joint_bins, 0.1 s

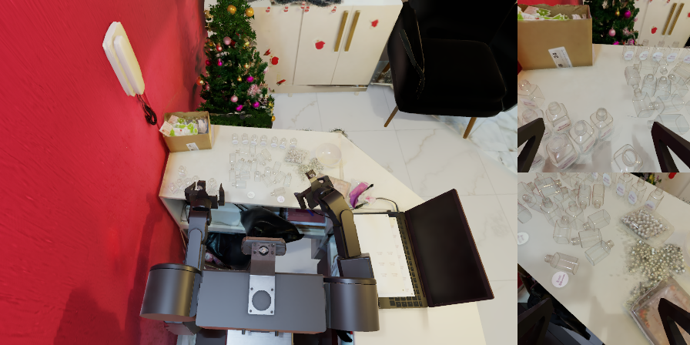R joints -11 19 8 -103 -27 23 64, 452 -164 112, 62 40 -68, 59 -81 7, 99. L joints -3 -4 0 106 5 0 -32, 451 218 100, 94 -2 -33, -2 -100 0, 100. Camera -93 6 1211, 48 1 -88, 4 -100 1

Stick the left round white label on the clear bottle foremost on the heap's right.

119 130 134 134 117 135 137 252 128 128 128 128 128 128 128 253
